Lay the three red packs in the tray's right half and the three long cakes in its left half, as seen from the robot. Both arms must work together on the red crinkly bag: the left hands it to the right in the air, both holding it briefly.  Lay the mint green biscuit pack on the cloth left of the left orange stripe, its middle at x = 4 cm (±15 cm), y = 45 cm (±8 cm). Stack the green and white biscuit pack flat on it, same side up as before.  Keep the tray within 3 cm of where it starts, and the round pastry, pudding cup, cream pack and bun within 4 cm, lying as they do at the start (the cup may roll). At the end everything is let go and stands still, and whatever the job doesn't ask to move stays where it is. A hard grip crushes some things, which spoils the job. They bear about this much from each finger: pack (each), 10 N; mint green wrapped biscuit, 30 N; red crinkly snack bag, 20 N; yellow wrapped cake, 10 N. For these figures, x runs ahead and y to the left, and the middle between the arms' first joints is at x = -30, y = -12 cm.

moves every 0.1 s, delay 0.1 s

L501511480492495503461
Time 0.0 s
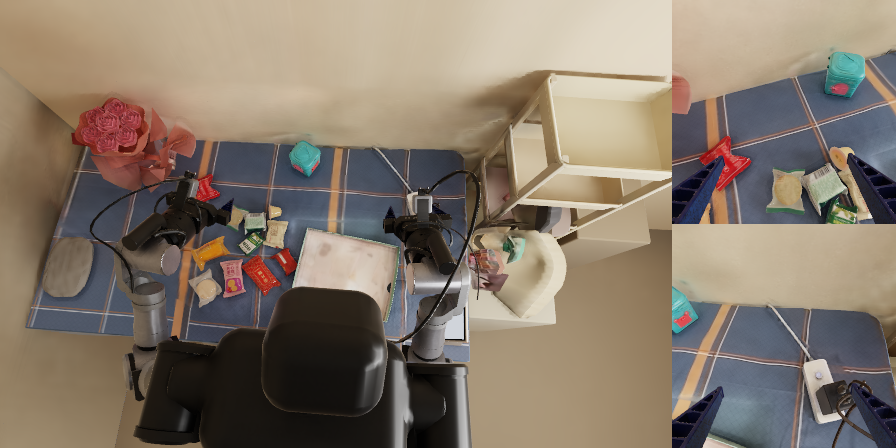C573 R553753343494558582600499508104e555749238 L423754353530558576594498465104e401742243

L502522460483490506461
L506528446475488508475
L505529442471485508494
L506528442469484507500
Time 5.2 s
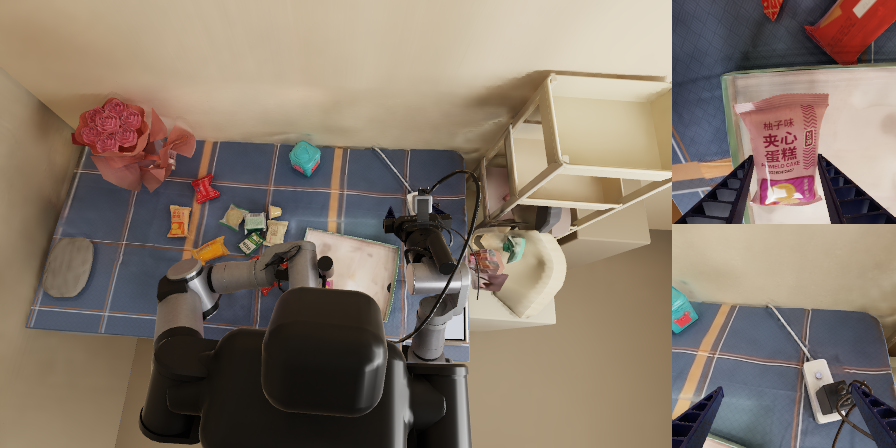C573 R553753343494558582600499508104e555749238 L488797294500600501522499597054e422732284

L499519498e497493507
L498513502
L499506501500500500514
L499502500500500500507
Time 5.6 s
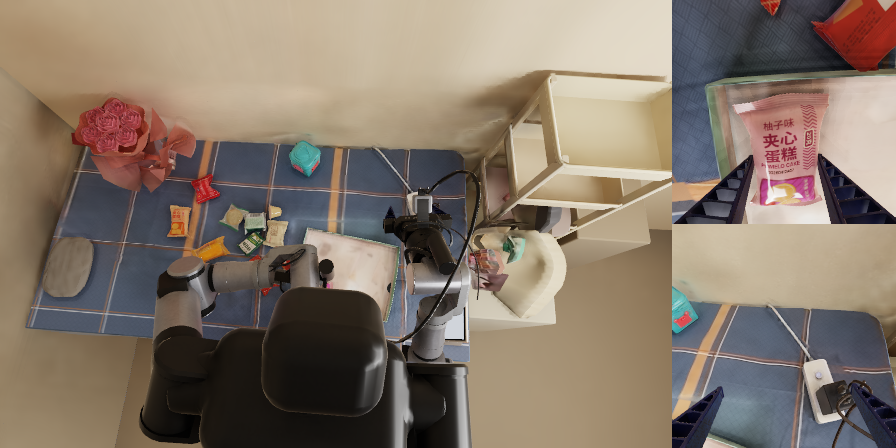C573 R553753343494558582600499508104e555749238 L488804293500600500522500597056e421731285

hold
Le499496504
Le499496504
hold
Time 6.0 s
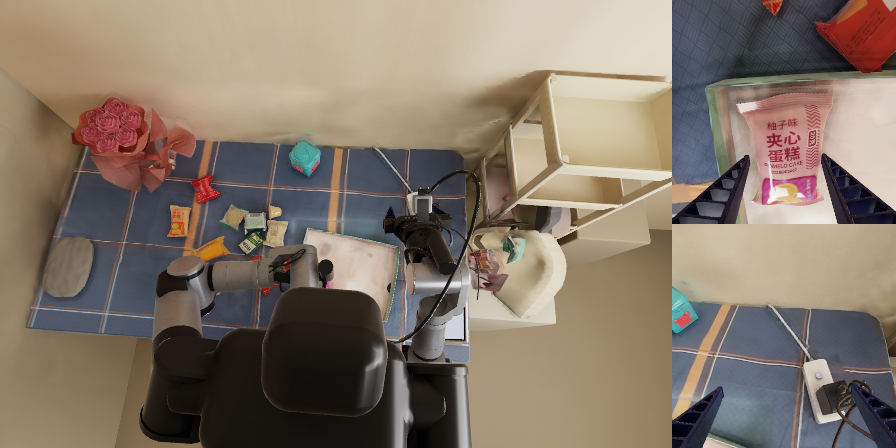C573 R553753343494558582600499508104e555749238 L488804293500600500522500597061e421731285

hold
hold
R516499492500502500500 L500481500
R532499484501504500500 L500461501
R544499479501506500500e532495471 L491455517499512494491
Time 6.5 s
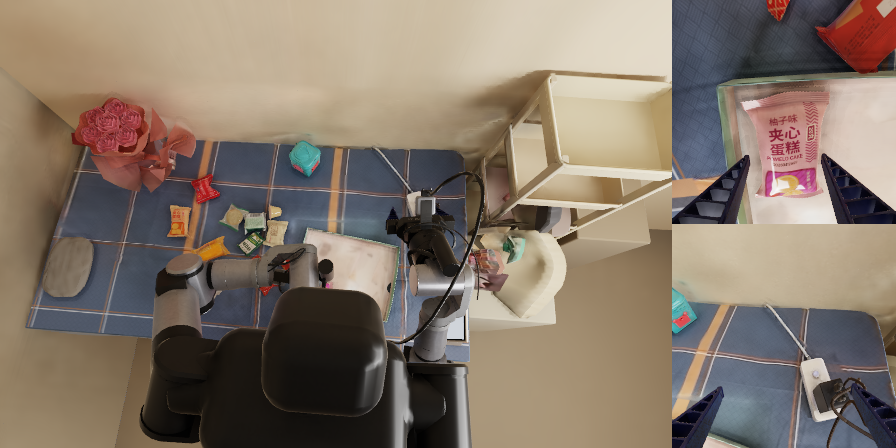C573 R557752342495557582600500507104e557749236 L487799293499600499522501597061e419728287

R544499479502506500500e537492467 L478461529497523489491e456461515
R544499479501506499500 L466475542495526487495e450460507
R543500478501507500500 L467487543494527488500
R527499487501504499500e515492480 L475496531495516492500
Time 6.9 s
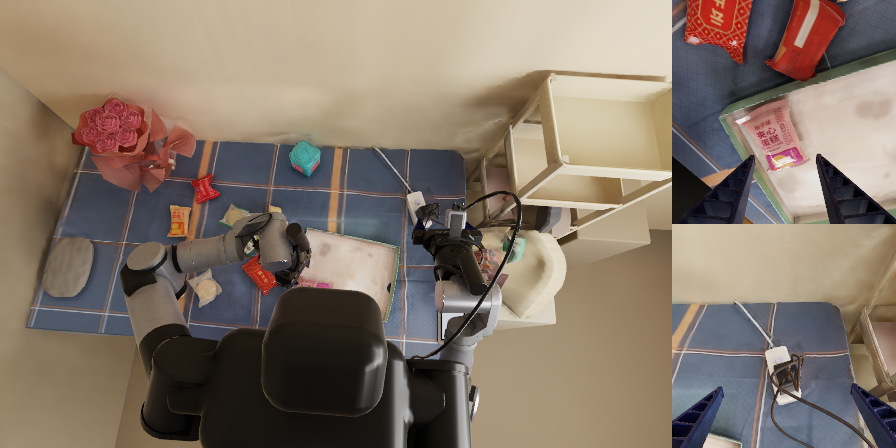C573 R574752334501555583600500498104e567746225 L478786303513599491555501584053e406716291

R524500488500503499500e517491480 L475498531494515493500
R513500493 L483498520496512496500
R523500489500503500500 L475498531495513496500
R515500493 L479505524494516494500
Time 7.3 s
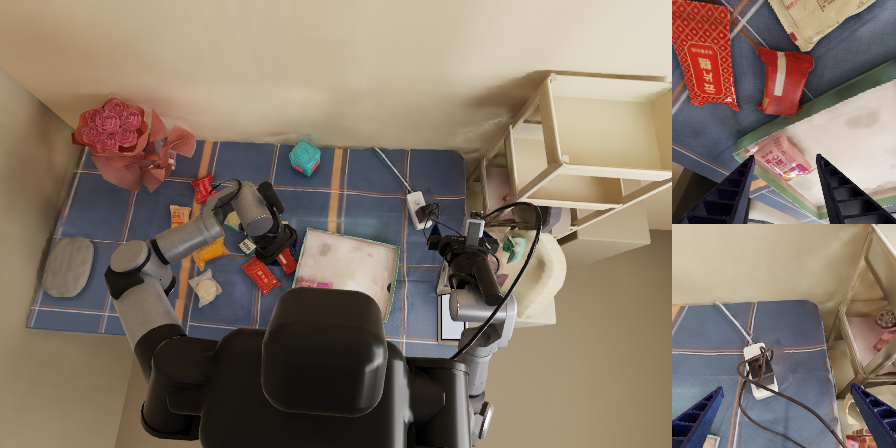C573 R583751330505555584600500495104e572744219 L468785313519596480573500568053e402712291

R510501495 L478512527495509497500
L491509511497504499500
Re503497496 L498502505
Re503498496
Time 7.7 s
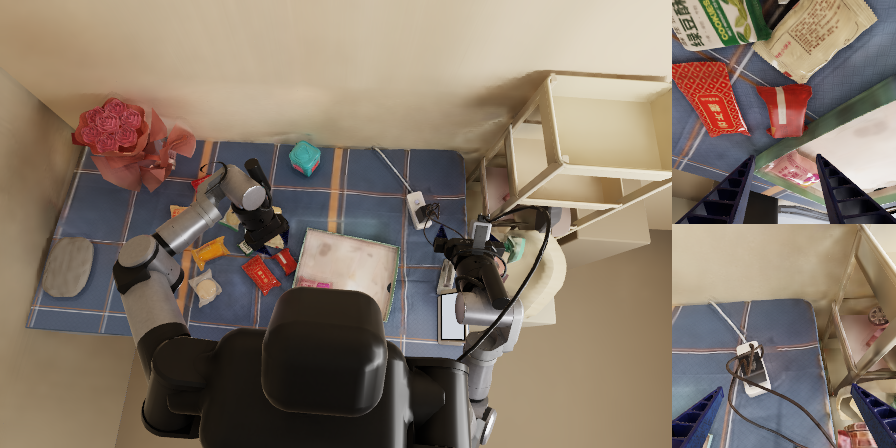C573 R586751329506555583600500493104e573743217 L462788320520594472581500558053e406711294

hold
hold
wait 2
L504517495500501500500
L507534489500503500500
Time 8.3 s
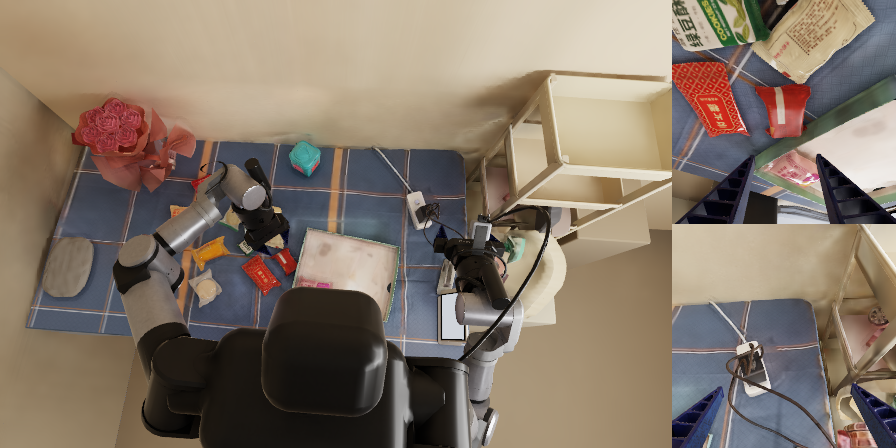C573 R586751328506555583600500493104e574742216 L463789320520594473581500558053e406712294

L507540484
L505536487
L503525491499500500495
L501517493499500500495
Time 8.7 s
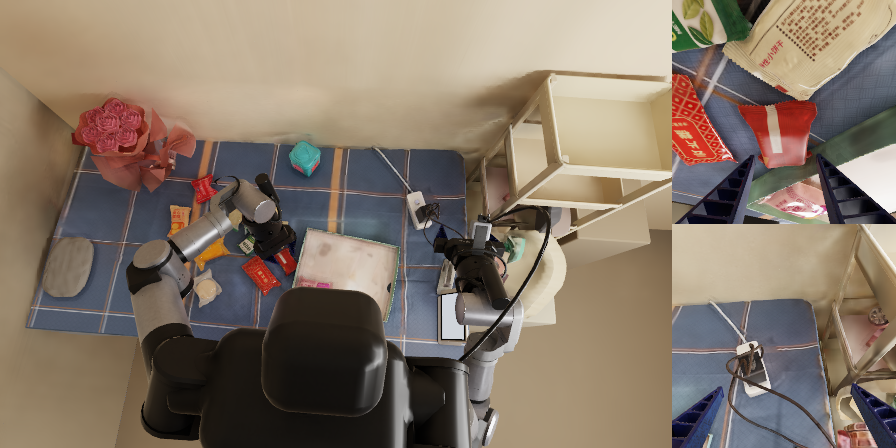C573 R586751328506555583600500493104e574742216 L466803316519594472583500556052e410718292

L501508498500500500494
L500503498500500500494
L499501500500500500494
L499501500500500500494
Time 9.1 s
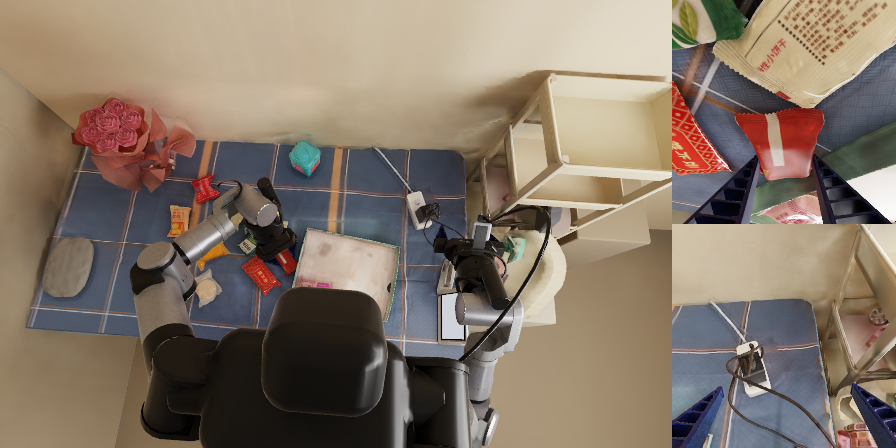C573 R586751328506555583600500493104e574742216 L466806315520594472583500556044e411719291

L499501499500500500494
L499501499500500500495
hold
L499501500500500500507
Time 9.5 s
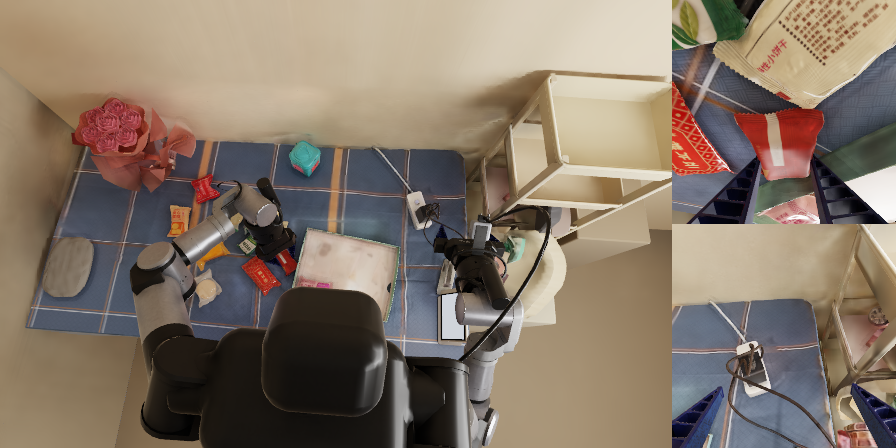C573 R586751328506555583600500493104e574742216 L466806315520594472583500556041e411719291

hold
L499483500
L500465500
L515453499501493500500
L529452496501486499500
L546468490501483499500
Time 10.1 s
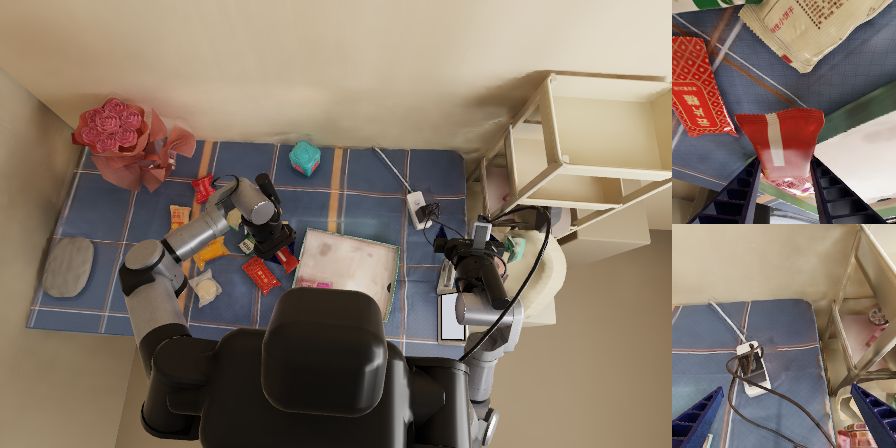C573 R586751328506555583600500493104e574742216 L469793314521594473577501564041e408716292

L556485488501481499500
L562494484500481498500e525519499
L560497485500479499500e529521498
L561498483500479499500
